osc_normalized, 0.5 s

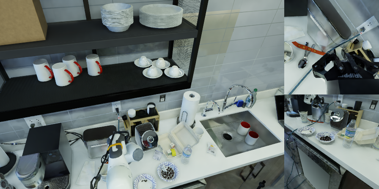R 767 -49 186, 77 19 -62, 57 -65 51, 29. Camera -65 18 1287, 75 -20 -63, -26 -97 0

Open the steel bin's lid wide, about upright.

[-0.001, 0.002, 0.003, 0.000, 0.000, 0.000, 0.35]
